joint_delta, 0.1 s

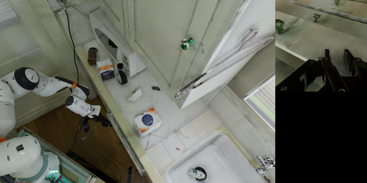R joints 49 85 -23 -104 140 196 -75, 386 -89 -127, 14 -60 -79, 40 76 -51, 27. Camera 182 -440 1084, 39 23 -89, 50 -87 0

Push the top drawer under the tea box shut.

R506549465550495491515499
